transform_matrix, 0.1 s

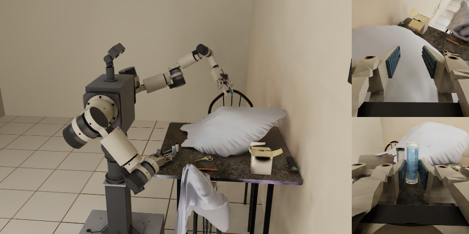R 319 12 32, 59 80 0, 80 -59 1, 19. L 630 296 303, 42 -64 -65, -84 -55 0, 36. Camera 514 -1715 876, -10 93 -34, 99 10 0
right matrix: -0.004 0.804 0.594 0.319 0.006 -0.594 0.804 0.012 1.000 0.007 -0.002 0.032; gripper: 0.019
left matrix: 0.352 -0.838 0.417 0.630 -0.542 -0.546 -0.639 0.296 0.763 -0.001 -0.646 0.303; gripper: 0.036

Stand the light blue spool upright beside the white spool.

right matrix: -0.003 0.805 0.593 0.319 0.005 -0.593 0.805 0.012 1.000 0.005 -0.002 0.030; gripper: 0.000
left matrix: 0.351 -0.839 0.417 0.630 -0.543 -0.545 -0.639 0.296 0.762 -0.002 -0.647 0.303; gripper: 0.037
